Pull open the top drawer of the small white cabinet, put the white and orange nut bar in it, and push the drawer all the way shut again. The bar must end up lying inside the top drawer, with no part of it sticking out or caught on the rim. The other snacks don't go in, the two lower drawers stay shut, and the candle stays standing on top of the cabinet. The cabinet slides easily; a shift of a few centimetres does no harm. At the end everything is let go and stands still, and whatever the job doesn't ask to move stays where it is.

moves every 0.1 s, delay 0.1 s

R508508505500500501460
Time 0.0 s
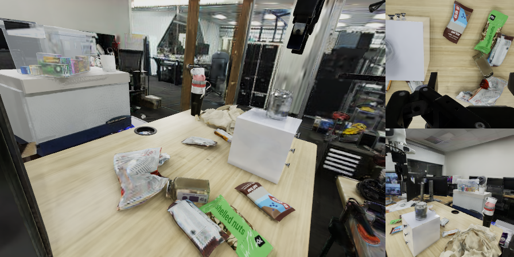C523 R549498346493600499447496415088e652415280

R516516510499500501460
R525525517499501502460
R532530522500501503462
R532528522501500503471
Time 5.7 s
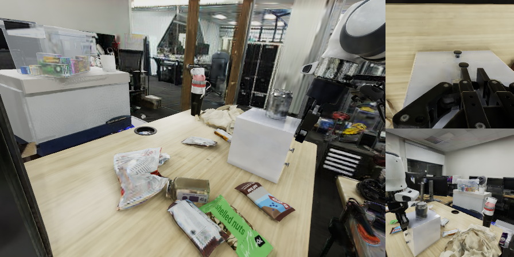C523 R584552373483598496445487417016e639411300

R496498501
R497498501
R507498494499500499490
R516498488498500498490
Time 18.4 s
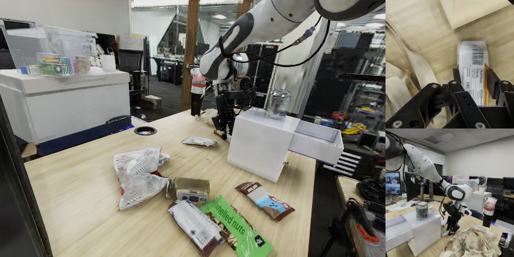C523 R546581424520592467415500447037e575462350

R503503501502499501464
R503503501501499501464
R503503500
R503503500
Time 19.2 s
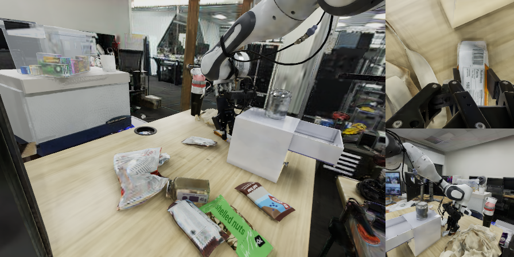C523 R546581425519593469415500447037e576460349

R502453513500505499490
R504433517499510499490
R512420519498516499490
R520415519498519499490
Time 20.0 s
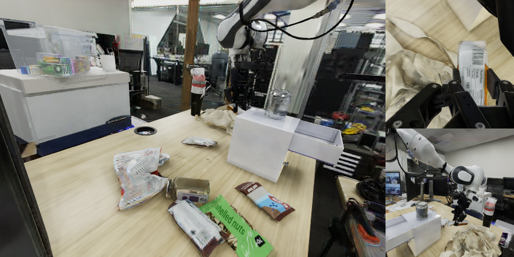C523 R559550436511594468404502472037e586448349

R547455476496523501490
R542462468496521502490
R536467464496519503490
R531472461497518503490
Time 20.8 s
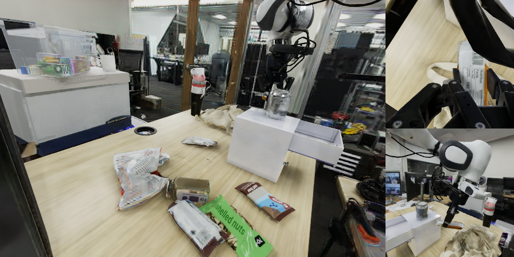C523 R586537422499593464400501507037e601428337

R523482448499516502490
R520483445499515501490
R518485444499515501490
R515486443500515501490
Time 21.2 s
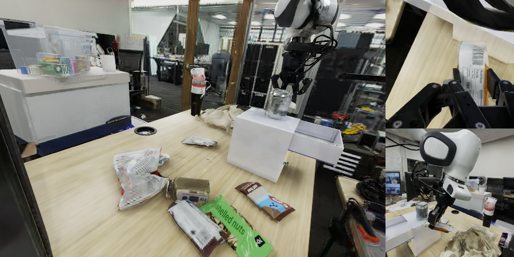C523 R592536411495593464402501519037e608420328

R511488442500515502490
R508489441500515502490
R505489441499514502490
R501491441499514502490
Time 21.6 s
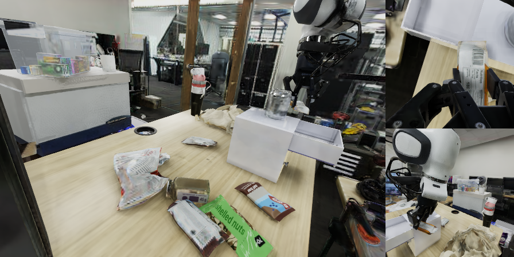C523 R595535397491594466405502531037e618414316

R498492441499514502490
R496493442499515502490
R492494444499514502490
R490494450499513502490
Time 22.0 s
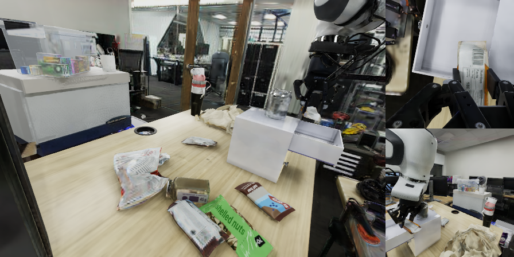C523 R594536380486594467410502543037e630411304

R490494457499511502490
R492494464499510502490
R495494471499509502490
R498494481499507501490
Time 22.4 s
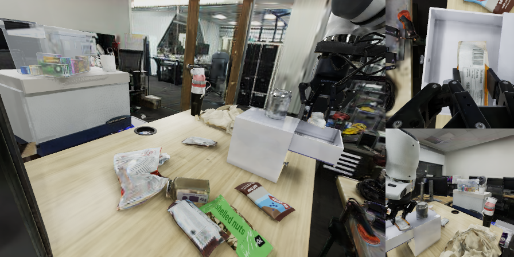C523 R591537370483594469413500549037e638411296

R499494485499506501490
R499494487498506501490
R499495488498505500490
R500495488498505500490
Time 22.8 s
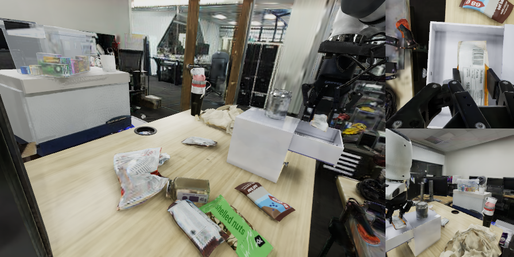C523 R590537367481594470414499552037e641411293

R500496488498505500490
R500496488498505500490
R500495489498505500490
R500494492498504500490
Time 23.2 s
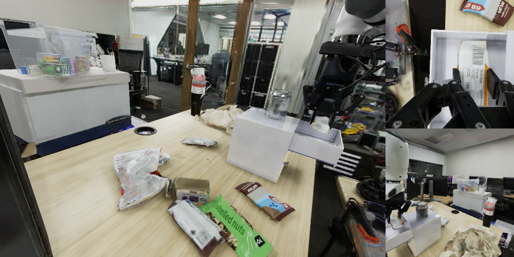C523 R590538364481594471416499554037e642411290

R501493495498504501490
R502493497498503501490
R502494498497503500490
R502494498497503500490
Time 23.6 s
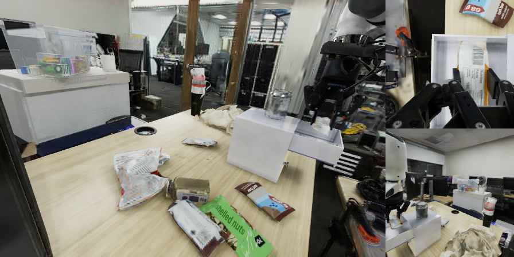C523 R589538363480594471416499555037e643412289

R502494498497503500490
R502494498497502500490
R502494498
R501495498
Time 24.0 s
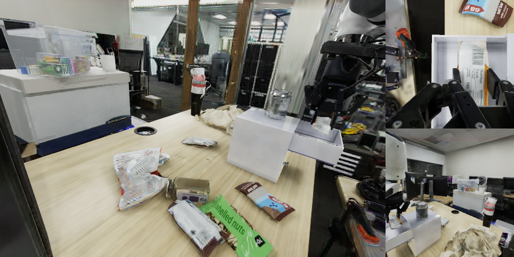C523 R590537363480594471417500556037e644412289

R501496500
R500498501
hold
hold
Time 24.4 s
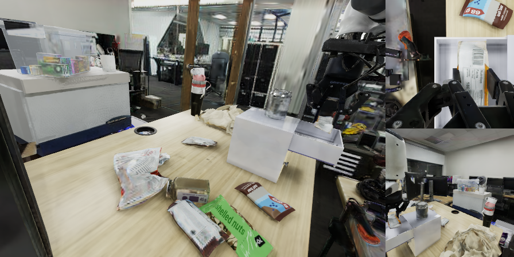C523 R590536363479593470418500557037e644412289

hold
hold
hold
hold
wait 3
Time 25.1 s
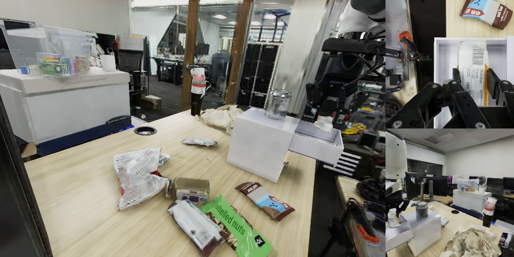C523 R590536363480593469417500556037e644412289

hold
hold
hold
hold
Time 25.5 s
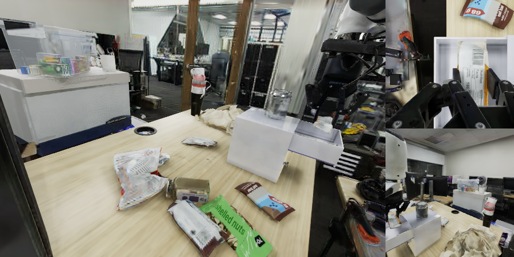C523 R590536363480593469417501556037e643412290

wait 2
R500506501501498501490
R500513501501497501490
R500522501501497500490
R500530501
R499534500
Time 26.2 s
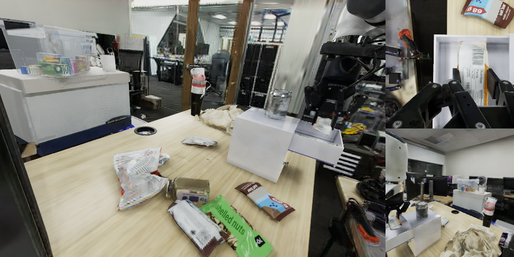C523 R590540363481593469416501555037e642411292

R499535499
R498529499
R498523499
R498516499
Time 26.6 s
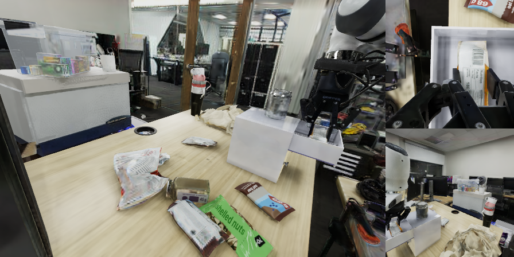C523 R591548363483593468416503554037e636411298

R498511499501500503490
R498507499501500503516
R497504499501500503516
R497503498501500503516
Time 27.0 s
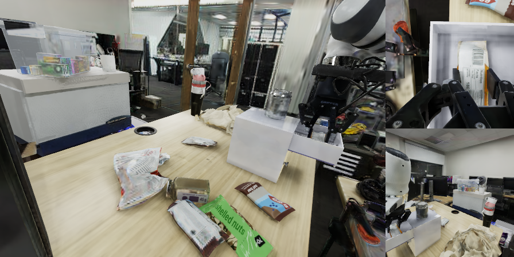C523 R591550363483593468416503554043e635410300

R497503498501500503510
R497503498501500503500
R498503498
R499502498
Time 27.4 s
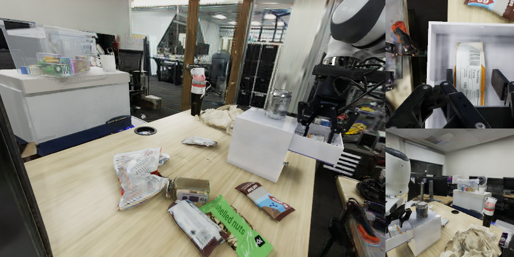C523 R590550363481593469416501554053e635410300

R500501498
hold
hold
hold
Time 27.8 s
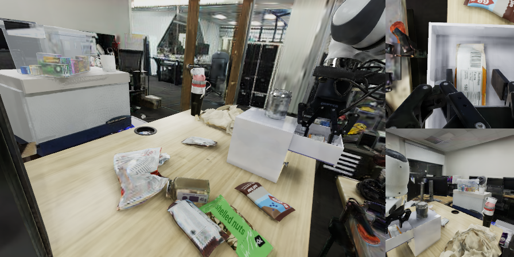C523 R590550363481593469416500554053e636410299

hold
R500488500
R500477500
R500464500
R502453499
R504460499
R505471499
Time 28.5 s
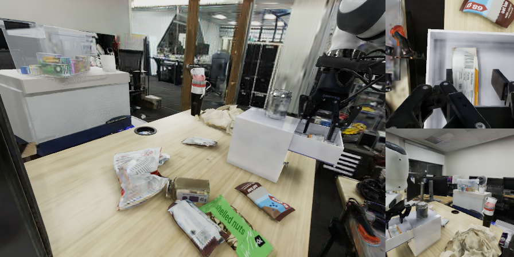C523 R588542364478593469415497553053e640411295

R506484498500501497500
R508492498499501495500
R506496498499501496500
R504498500499500497500
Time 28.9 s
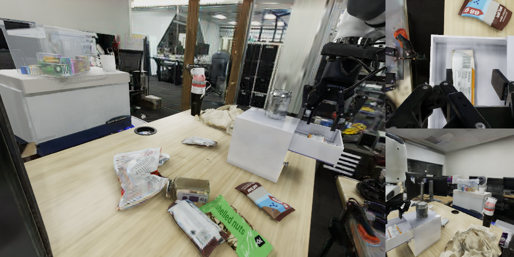C523 R589538363479593470416499554053e643411291

R502499501
hold
hold
hold
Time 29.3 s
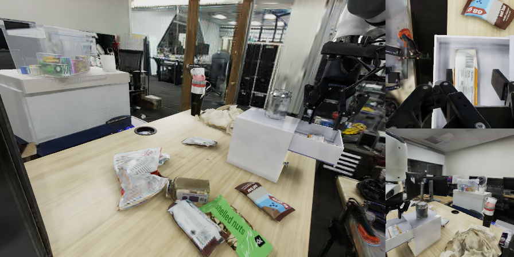C523 R590538363480593469416500554053e643411290

hold
hold
hold
hold
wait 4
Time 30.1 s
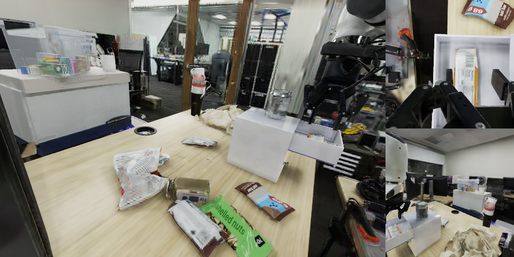C523 R590538363481593469416501554053e643411291

hold
hold
hold
R512499495501500500460
R525499490502500500460
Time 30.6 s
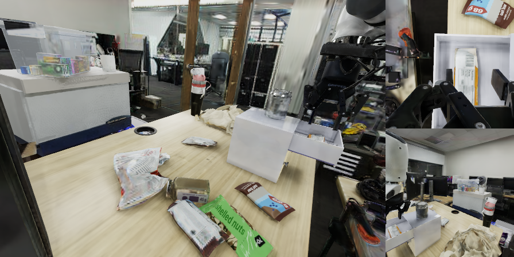C523 R591538363482593469416501554045e643412289

R537498484502501500460
R543497478503501500460
R541495475503501502469
R537504475505501502479
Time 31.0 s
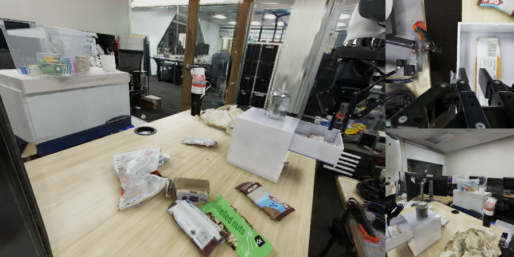C523 R604538360485594470417504555007e646413283

R534515476505500502488
R525519479505500502500
R512530486505500502500
R502540493505500502500
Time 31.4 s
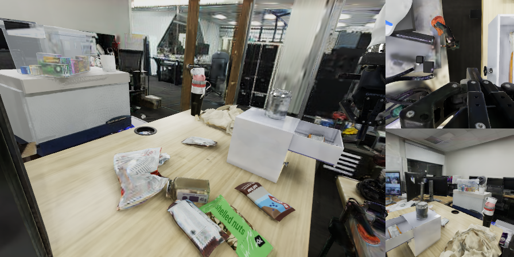C523 R613542355485595471417504556000e648414278

R497539496505500502500
R489530503505500504500
R480517509506501506500
R467508517507502510500
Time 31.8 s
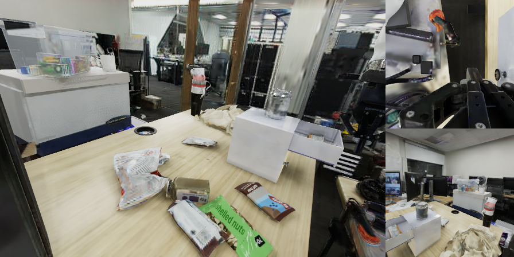C523 R611550356483596477418499557000e648413281

R458504522508503512500
R454503525508504514500
R453503527508504514500
R459503524507504512500
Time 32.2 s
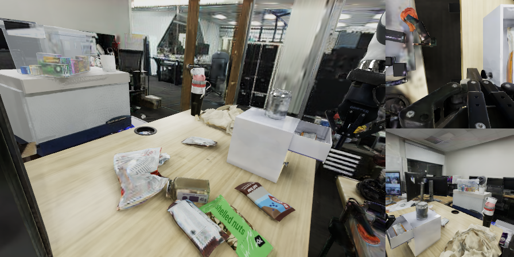C523 R600550362472595484420487559000e648413286

R460503526507504511500
R459503527507504511500
R469503521506504508500
R478504517504502505500
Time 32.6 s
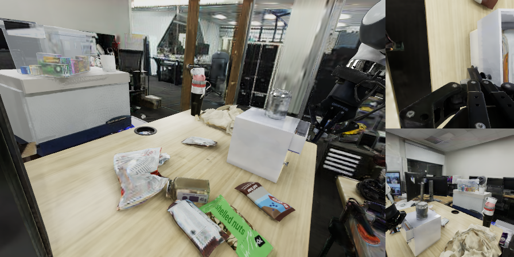C523 R588550369462592491424474560000e647412294

R484504513503502502500
R487503512502501502500
R487503511
R488503511
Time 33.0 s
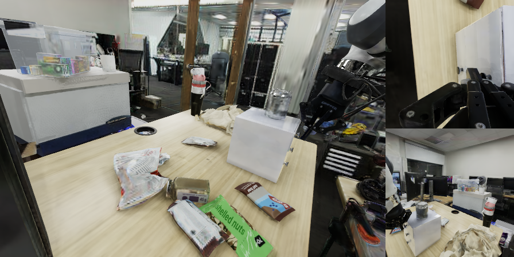C523 R585551372461591491425473560000e644412298

R489503510
R490502509
R491501509
R499494503
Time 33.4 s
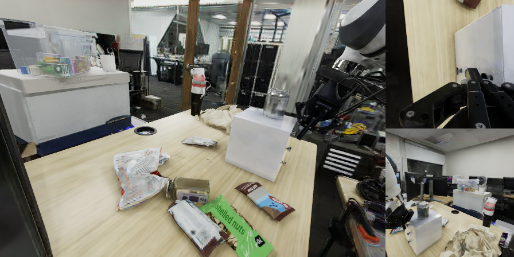C523 R583551373461592491424474560000e643412300

R508488498502502501500
R519477490502502501540
R528467481501502502540
R528456475498501499540
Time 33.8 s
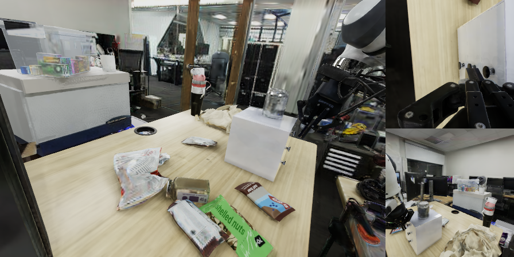C523 R588549373464593491423476559013e645412294

R524447473496500497540e532516423
R517445476496500494540
R514448481496499493540
R509465488497500494540
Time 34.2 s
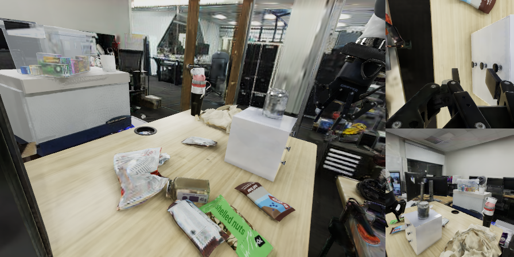C523 R595533366469594485420483558052e651415278

R505480493499501496540
R503493495499501498531
R502499496500501499522
R501500497500501499513
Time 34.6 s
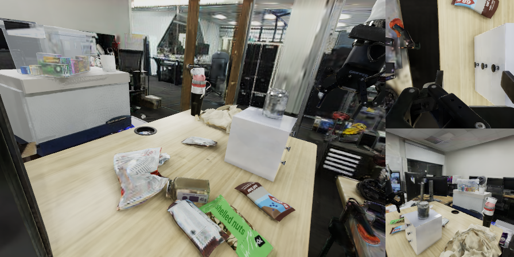C523 R596529365471594484420485558086e652416274

R501500497500502499505
R501500497
R500500497
R500499498
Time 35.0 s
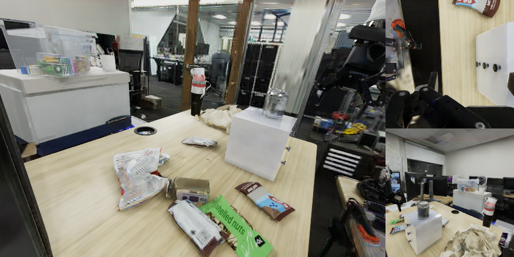C523 R597529365472595484420486559088e652416274

R499500498
R499500498
hold
hold
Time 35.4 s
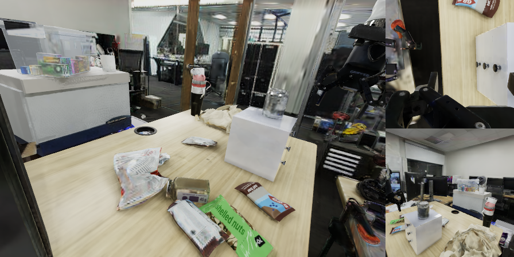C523 R596529365471594484421486559088e652417273

hold
hold
hold
hold
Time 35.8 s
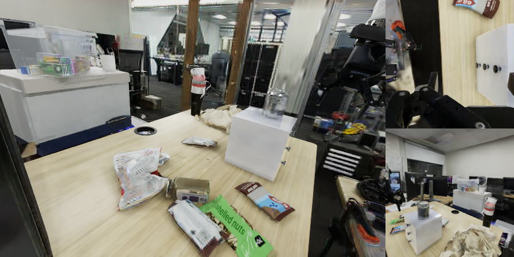C523 R596529364471594484421486559088e653417272

hold
hold
hold
hold
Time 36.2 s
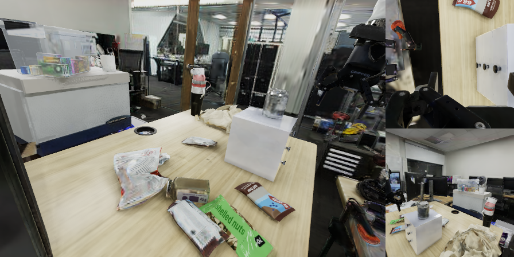C523 R596529364471594484421486559088e653417272

hold
hold
hold
hold
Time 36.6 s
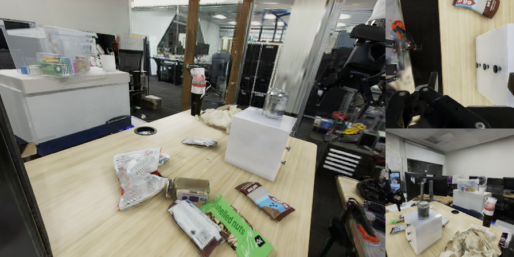C523 R596529364471594484421486559088e653417272

hold
hold
hold
hold
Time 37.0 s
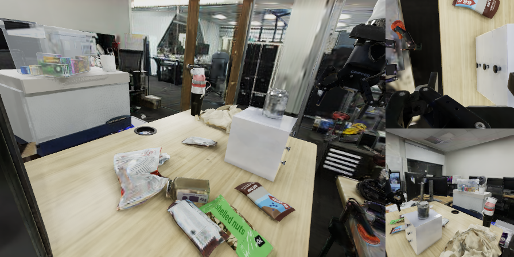C523 R596529364471594484421486559088e653417272

done
